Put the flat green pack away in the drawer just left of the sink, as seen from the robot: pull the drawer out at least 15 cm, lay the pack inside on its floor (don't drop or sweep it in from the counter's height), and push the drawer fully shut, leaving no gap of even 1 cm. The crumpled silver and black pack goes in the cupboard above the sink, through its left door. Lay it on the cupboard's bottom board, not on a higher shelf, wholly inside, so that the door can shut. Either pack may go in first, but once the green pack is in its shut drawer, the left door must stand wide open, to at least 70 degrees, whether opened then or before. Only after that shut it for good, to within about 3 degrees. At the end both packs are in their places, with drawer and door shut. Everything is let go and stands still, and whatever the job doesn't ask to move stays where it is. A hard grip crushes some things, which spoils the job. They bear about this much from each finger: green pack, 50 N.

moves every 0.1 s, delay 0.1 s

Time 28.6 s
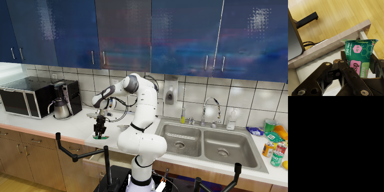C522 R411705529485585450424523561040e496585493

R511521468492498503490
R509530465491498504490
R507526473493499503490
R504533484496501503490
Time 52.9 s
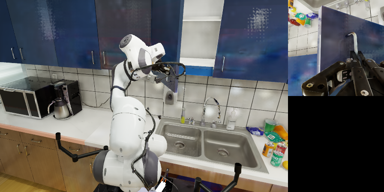C522 R531564486560555558431500572006e486607358

R449499495498501503493
R447499497498501503493
R444499498497502504493
R450499499497501503493
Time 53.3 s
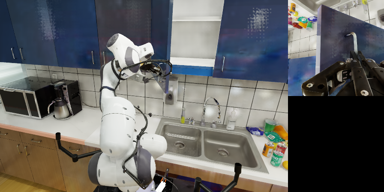C522 R519564485562555556433499574006e482607359

R454499501496501503493
R459499502496501503493
R463499503496501504493
R465499503497500504493
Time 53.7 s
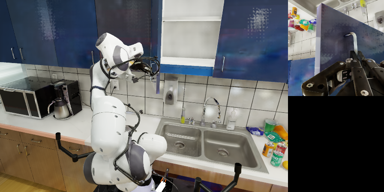C522 R510564485563556554435500576006e478606360

R468499503497500503493
R471499503497499503493
R473499504497499503493
R474499504497499503493
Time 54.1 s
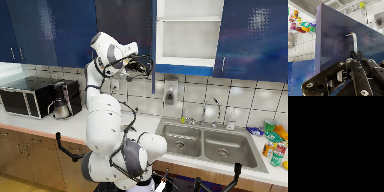C522 R505564485563557552437500577006e476605362

R474499504497498503493
R474499504497498503493
R476499503498498503493
R479499503498498502493
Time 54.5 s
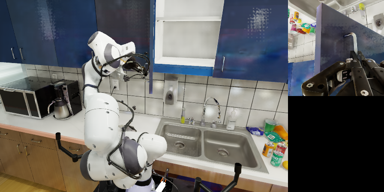C522 R502564485563558551437500578006e475604362

R482499503498498502493
R484499503498498502493
R484499503498498502493
R484499503498498502493
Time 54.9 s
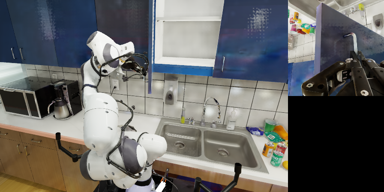C522 R501564486563558552437499578006e474604363

R486499502498498502493
R490499502
R496499501
hold
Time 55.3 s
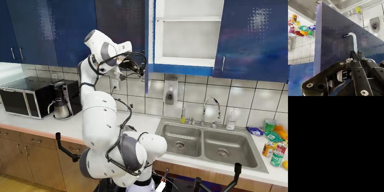C522 R497564486561560551436500577006e474603363

R502499500
R503499500
R503498500
R503499500
R503499500
R503499500
R503499500
R503499500
R503499500
R502498499500500499540
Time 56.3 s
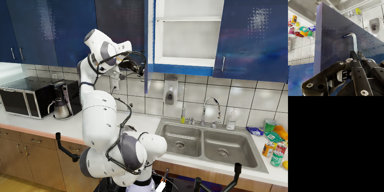C522 R497564486561561551436500577006e474602364

R500497499500500499540
R494492489499498499540
R488488478498496499540
R488491464495488499540
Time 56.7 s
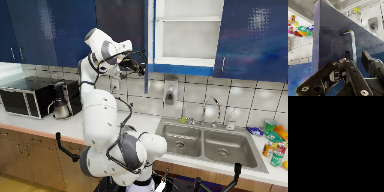C522 R497561486560560553435499576033e476602363

R490498453491481500540
R496509449489475501540
R502518448488472501537
R508525451488471501528
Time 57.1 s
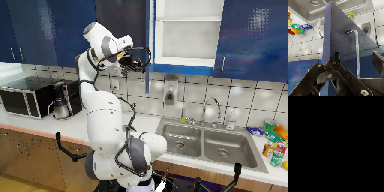C522 R496558476550564558422504563067e483604361

R510530455488471501520
R513534461487471501511
R515538465486472501500e563528492
R518540471484473502500e560522497
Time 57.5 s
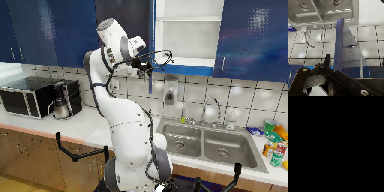C522 R501563466533571562408508539087e500609357

R521540475482474502500
R524540480480475503500
R527540484479477503500
R529538489477479504500
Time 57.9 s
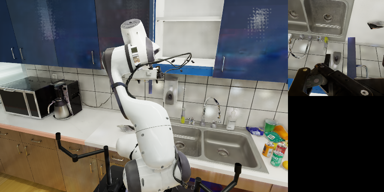C522 R509572462516582554402509516087e514610358

R530536492476481504500
R532533498474483503500
R533530501472485503500
R535527505471486502500
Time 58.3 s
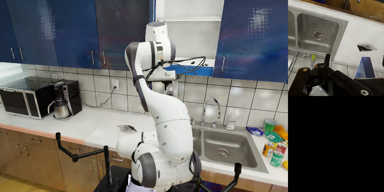C522 R519582462503593537400503498087e523606363

R536525508470487502500
R525516505478490501500
R522517508479490501500
R521519509480489501500
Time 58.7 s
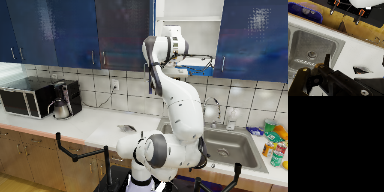C522 R528589467496599514401497489087e529597371

R520519507482489501500
R518523513483488503500
R515526517485487504500
R514529521485486504500e518482530
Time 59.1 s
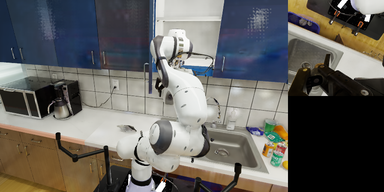C522 R534596473491600499402491482087e533590378

R510522515488488503500e514487524
R506522518491488503500
R503523523494488504500
R503527528495487505500
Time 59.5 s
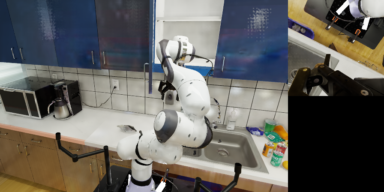C522 R537604480487598488405484475087e537586385

R501524523496488504500
R498527525497488504500
R494529526498487505500
R493532530499486506500
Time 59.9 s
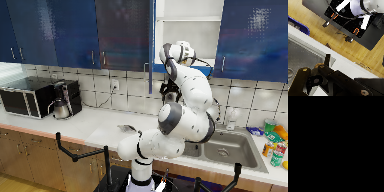C522 R538611489482597485408478468087e540584391

R493528523499488505500
R490529524500488505500
R488530526501487505500
R486533530502486506500
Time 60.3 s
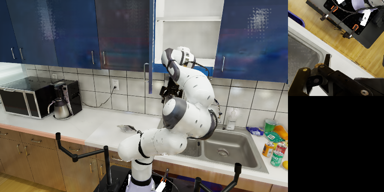C522 R537618498477596484412473461087e544584397

R487529524502488505500
R485529525502488505500e514503516
R483529526503487506500e514504517
R481532529504486507500
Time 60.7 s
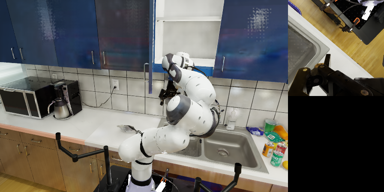C522 R536626507473595485417469454087e548584402

R482528523503488506500
R480529524504487506500
R478530525505487506500
R477532529506486506500
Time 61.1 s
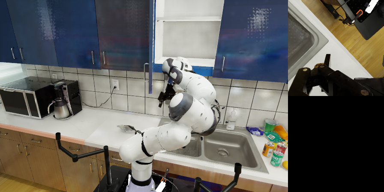C522 R533634516468594488422467446087e551584407

R478528522504487505500
R476529523505487505500
R475530525506486505500
R473533528508486505500
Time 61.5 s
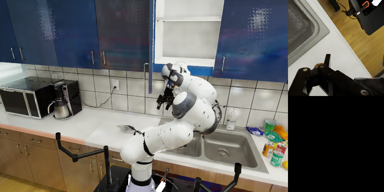C522 R530641525465593491428467439087e555586412

R475528521506487505500
R472529521507486505500
R470530522508486505500
R467533526510485506500e518517520
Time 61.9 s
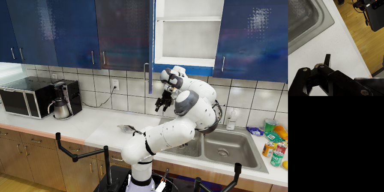C522 R527650534463593495434470431087e557587418

R468528519508486506500
R465529519509486505500
R464529520511485505500
R460532523513484505500
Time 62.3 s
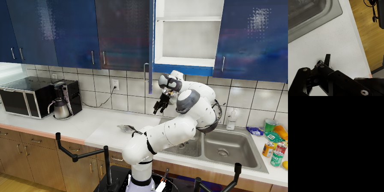C522 R524658542462592500441476423087e560589423

R462527517510486505500
R459528517512486506500
R457529518514485506500
R454531519515484505500
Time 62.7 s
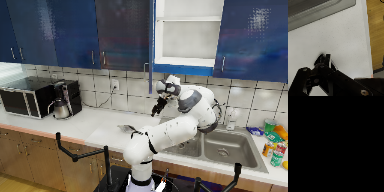C522 R519666550461592508448485416087e563592427

R450533518517484505500
R446533518518483505500
R448528514517484505500
R447527513518484504500
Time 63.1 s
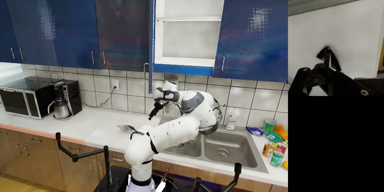C522 R513676558460590519457500410087e566596431

R445527514519484504500
R448524511517486504500
R444525511517485504500
R442525513517485504500
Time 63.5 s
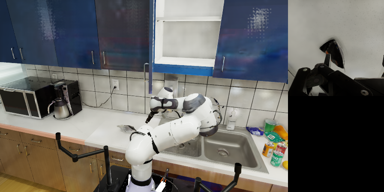C522 R505685565459585533466519408087e568601436

R443524512516485504500
R440525513516485504500
R439526514516485505500
R438526514517485505500
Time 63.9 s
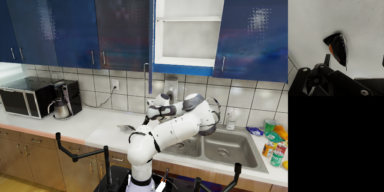C522 R496692571457579543475535410087e569604445

R437527516516486505500
R437527518515487505500
R437526519513488505500
R443521515510490505500
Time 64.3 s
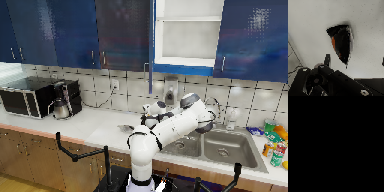C522 R488699576452572550483548414087e568608455

R445518514508491506500
R449515511506492506500
R452514509505493506500
R455514506504494506500
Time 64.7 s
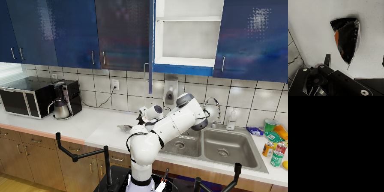C522 R481703581449568553489556418087e566612466

R457512504503495506500
R459511502502495506500
R460510501501496506500
R461509500501496506500
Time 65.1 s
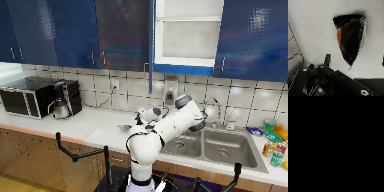C522 R477705584447565555491559420087e566617470

R462509499501496506500
R462509498500496506500
R463509497500496506500
R465507496499496506500
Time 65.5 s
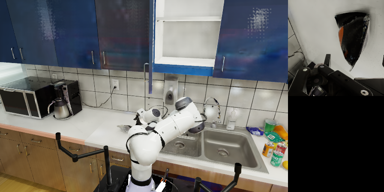C522 R475707586446563556491561422087e566621472

R467506494499497506500
R469505493498497505500
R469504492498497505500
R469503492498497505500
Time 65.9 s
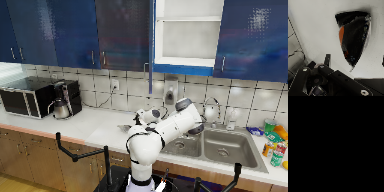C522 R474707586445563556491561422087e566623473

R472503493498497504500
R480502495499498503500
R491501497
hold
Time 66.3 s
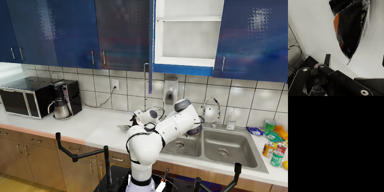C522 R466708584441561553491560420087e565625475

R505499501
R506499501
R505499500
R504499499
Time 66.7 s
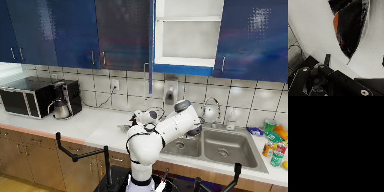C522 R466708585441561553490560421087e565626475

R502499499
R501499498
R500499498
R499499498
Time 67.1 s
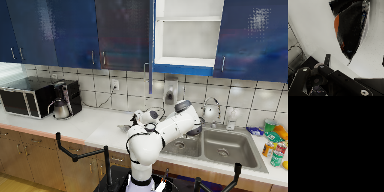C522 R467708585441561554490560421087e565627475

R499499498
R490508506
R482517515500501500500
R475524522
R475522524
R474523526499502502500
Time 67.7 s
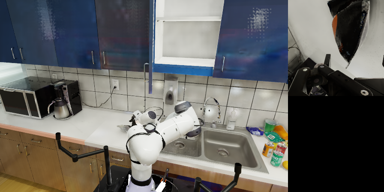C522 R463712587443562553491560421087e565631477

R477521525500502502500
R480519524500503502500
R483516522e484520520
R486514519e484514520
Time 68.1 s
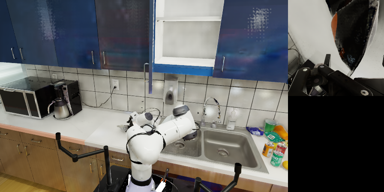C522 R458717591443562554490560421087e562638482

R488513517
R489512514
R490512512
R490513510
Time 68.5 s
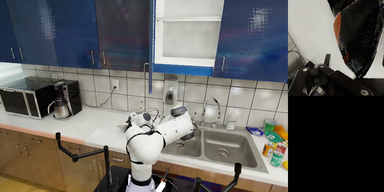C522 R456719595443562555489560421087e559641485

R490513510e485503516
R491512508e486500515
R493510506
R494507505
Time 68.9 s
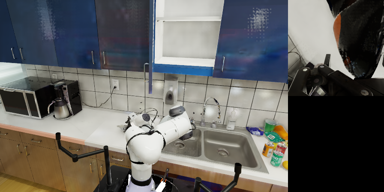C522 R454721596443561555488560421087e558642487

R496505504
R497504504
R497504503
R497504503
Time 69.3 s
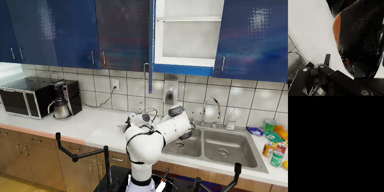C522 R454721596443561555488560421087e557642488

R498503502
hold
hold
R502499500
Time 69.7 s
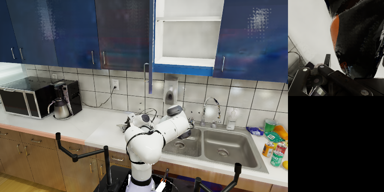C522 R453722597442561555488560421087e555642489

R502499499
R502499499
R501499498
R500499498
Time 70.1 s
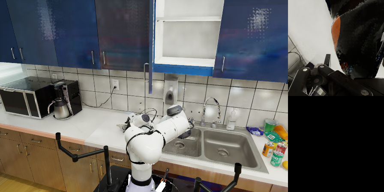C522 R454722598443561555488560421087e555641489

R500500498
R499500497
R499500497
R499500497
hold
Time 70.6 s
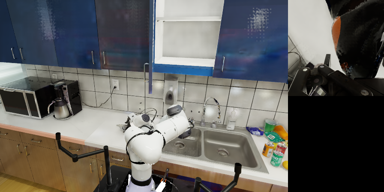C522 R453722597443561555488560421087e555641489

hold
hold
hold
hold
R501500500500501500460
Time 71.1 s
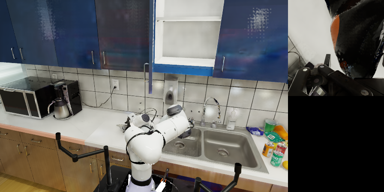C522 R453722597443561555488560421087e555641489

R501500500500501500460
R501500500500501500460
R501500501500501500460
R501500501500500500460
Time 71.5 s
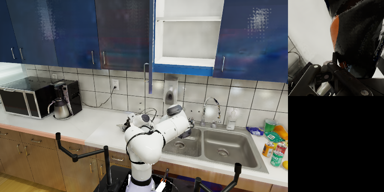C522 R453722597443561555488560421057e556641489

R500501500499500499460
R499503499499500499460
R499503499499500499460
R499503499499500499460
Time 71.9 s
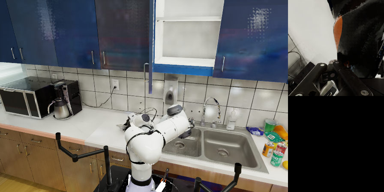C522 R454721597443561555488560421052e556641489

R500503499
R500503499
R500503499
R500503499
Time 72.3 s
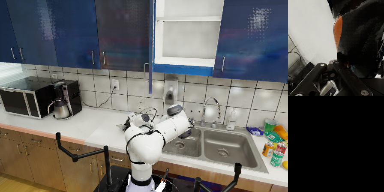C522 R453721597443561555488560421052e556640489

R505480494
R510457489
R516435484
R520417483e512422471
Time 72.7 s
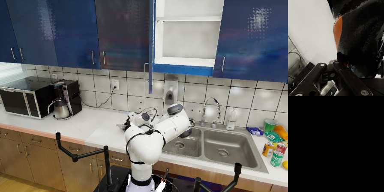C522 R454716595443562554486558419052e557635487

R517432486503499498490e508435476
R511454488503498498490
R505476492503498498490
R499485497503498501490
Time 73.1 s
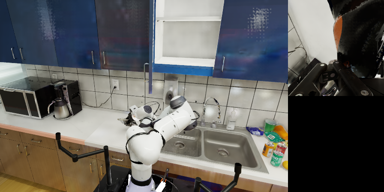C522 R459702591445564554488558419052e559622482

R497487501503498502490
R498488504503499503490
R499488504503499503490
R500490504503499501490
